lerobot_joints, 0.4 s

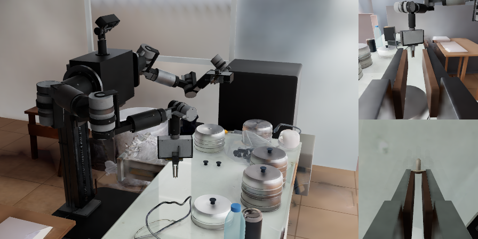R joints -3 61 4 -86 87 91 125, 495 -326 60, 0 0 -100, -92 -39 -1, 5. L joints 33 48 111 92 46 73 45, 486 279 300, -1 -100 0, -100 1 0, 11. Camera 1021 -1742 852, -32 88 -34, 94 34 0
{"right_j1.pos": -3.2, "right_j2.pos": 61.1, "right_j3.pos": 3.6, "right_j4.pos": -86.5, "right_j5.pos": 86.8, "right_j6.pos": 91.5, "right_j7.pos": 124.7, "right_grip.pos": 7, "left_j1.pos": 32.8, "left_j2.pos": 47.7, "left_j3.pos": 110.6, "left_j4.pos": 92.4, "left_j5.pos": 46.1, "left_j6.pos": 73.1, "left_j7.pos": 45.3, "left_grip.pos": 15}

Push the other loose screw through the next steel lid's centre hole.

{"right_j1.pos": -1.3, "right_j2.pos": 65.0, "right_j3.pos": 4.9, "right_j4.pos": -83.4, "right_j5.pos": 87.5, "right_j6.pos": 93.3, "right_j7.pos": 108.9, "right_grip.pos": 3, "left_j1.pos": 32.8, "left_j2.pos": 47.7, "left_j3.pos": 110.6, "left_j4.pos": 92.4, "left_j5.pos": 46.1, "left_j6.pos": 73.1, "left_j7.pos": 45.3, "left_grip.pos": 14}
